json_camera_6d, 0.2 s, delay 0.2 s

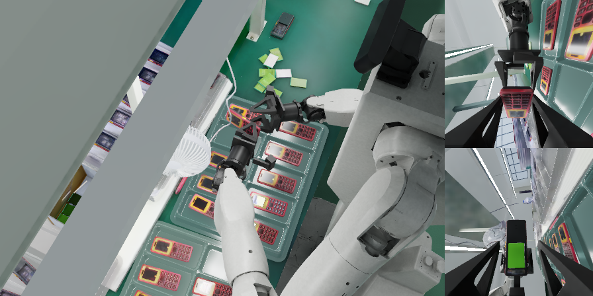R 90 -97 1708, -96 13 -26, -13 61 78, 67. L 87 -52 1667, 36 -70 61, -14 61 78, 49. Camera 1604, 0 -46 -89
{"right": {"position": [0.090, -0.097, 1.708], "rotation": [-0.257, -0.785, 0.564, -0.131, 0.607, 0.784], "gripper": 0.067}, "left": {"position": [0.087, -0.052, 1.667], "rotation": [0.922, 0.367, -0.124, -0.137, 0.608, 0.782], "gripper": 0.049}}

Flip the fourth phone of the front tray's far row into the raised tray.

{"right": {"position": [0.068, -0.097, 1.698], "rotation": [-0.255, -0.789, 0.560, -0.128, 0.601, 0.789], "gripper": 0.068}, "left": {"position": [0.091, -0.054, 1.663], "rotation": [0.920, 0.371, -0.127, -0.135, 0.604, 0.785], "gripper": 0.030}}
